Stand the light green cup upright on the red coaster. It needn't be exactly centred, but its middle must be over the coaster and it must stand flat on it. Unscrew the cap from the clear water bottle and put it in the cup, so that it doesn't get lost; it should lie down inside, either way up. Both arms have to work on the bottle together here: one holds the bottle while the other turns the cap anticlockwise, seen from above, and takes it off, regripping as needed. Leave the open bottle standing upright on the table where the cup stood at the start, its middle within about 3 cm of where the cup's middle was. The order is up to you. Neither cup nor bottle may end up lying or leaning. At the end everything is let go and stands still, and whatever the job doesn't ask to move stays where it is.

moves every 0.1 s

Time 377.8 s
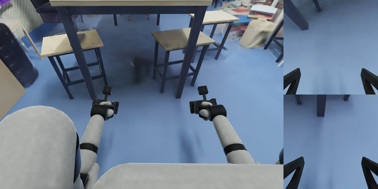C546 R585661383513566574598481500090e575606266 L450660384489567573598520496089e457607266

R496485499 L503487496502501499500
R491470498500499502500 L506473493504503498500
R487455499501498503500 L507465489504504497500
R486454497500498503500 L506465485504504497500
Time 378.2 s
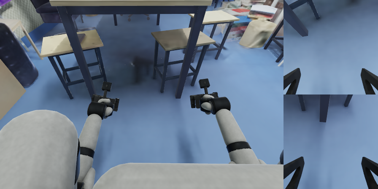C546 R582646383510566575599483501090e577606265 L453648381494563577598518494089e455608261

R485452495499498503500 L507462485505504497500
R485450495499498503500 L508460485505504496500
R486446498501498502500e497498508 L509459484504504496500
R487443500501498502500e495496512 L509458484505504496500
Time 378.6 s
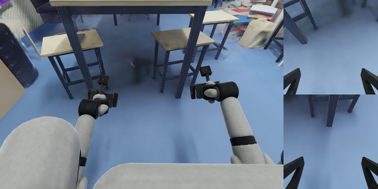C546 R575627381505567574599486505090e577605267 L456631375501557582598514489089e451609253

R487444499501498503500 L510457485505505496500
R487443499501498503500 L509458484505505496500
R486444499501498504500 L509457485505505496500
R483443500501497504500 L510457485505504496500
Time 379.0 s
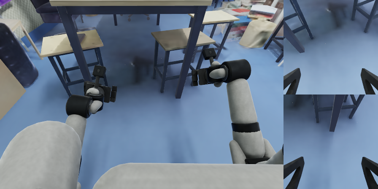C546 R571605380503568573599488507090e577601275 L459612369509551586598509484089e447607249

R483442500501497504500 L511457485505504497500
R484442499501497504500 L511456485505505496500
R490443500504496503500 L505453486506505499500e408407493
R497465498499501500500 L501467493504503502500
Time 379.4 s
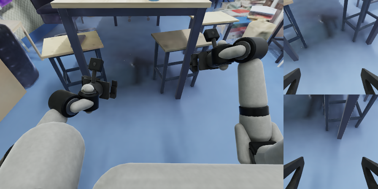C546 R564588380495565576599493512090e579595282 L463600364518543588597505478089e426593246

R495463499502499501500 L502470492503504501500
R494474497499499502500 L503478492502501498500
R494484496496501501500 L500488495
R491473497499498502500 L505474493502501499500
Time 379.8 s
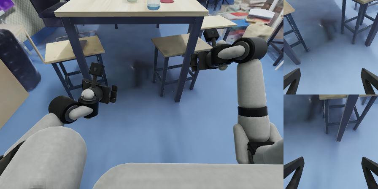C546 R563589380495565576599494512090e578596282 L464604361520541589597505476089e419585244

R491478496497500502500 L505477493502502498500e495463493
R491465498501498502500 L506466493504504498500
R492472497497500502500 L506473493503501497500
R491464498501497502500 L507470491503504498500
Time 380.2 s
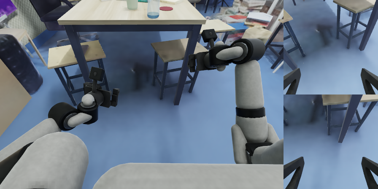C546 R561589379493565576599495513090e577596282 L467604359525536590596502472089e415579243

R491473497499498502500 L506475492503501499500
R494484496496501501500 L503487494
R491473497499499502500 L506474491502500498500
R492477496497500501500 L504475493502501498500e500470495
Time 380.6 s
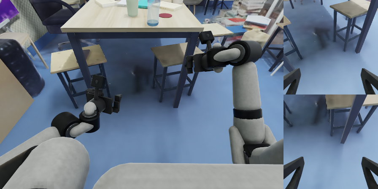C546 R559590379491565575599497515090e576597281 L468608356527534590595502470089e413577241

R492465498501498502500 L509467491504504498500
R491472497497500502500 L509475492502501497500
R491464498501498502500 L512471489503504497500
R491473497499498502500 L507476491502501498500
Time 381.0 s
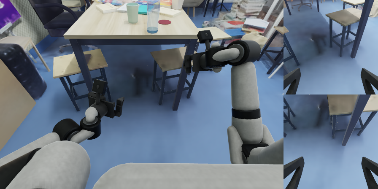C546 R557589379489564576599498516090e575597282 L472609353531529590594500467089e412574241

R495484496496501501500 L504486495
R492473497499497501500 L509477491502503498500e507484486
R492477496497498501500 L507477493502503498500e509486485
R492465498500496501500 L513468489503505498500
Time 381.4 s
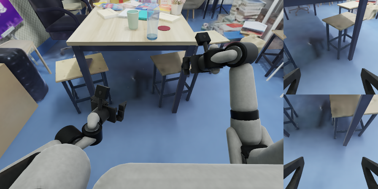C546 R554591378487565575598499518090e574598281 L475613349535526590593501463089e414578238

R491472497498498501500 L510477491502504498500
R491462498500495500500 L516471487503507498500
R492472497498497500500 L511477492502505498500e509483487
R493462498500495499500 L517470487503508497500e507479486
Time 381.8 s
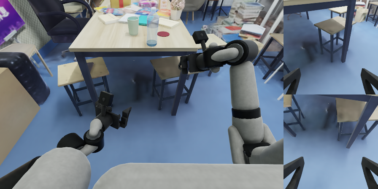C546 R551590377482565574597500524090e576597282 L480616345544523587589500455089e415579235

R494473497498498499500 L509477492502504497500
R494463498500496500500 L517473487502507498500
R494472497498498500500 L512477491502505499500
R493462497498497499500 L519470487504508498500
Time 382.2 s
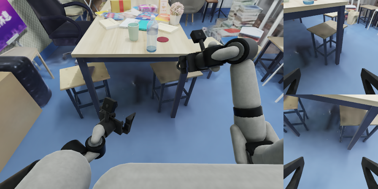C546 R549588377479565573596500528090e577596282 L484618341550521584586500449089e416581233

R490452498501492500500 L526467481504511497500
R493462498498496499500 L519473487503508497500
R495459499500496500500 L521474485502508497500
R495475496497499500500 L512480491502505498500
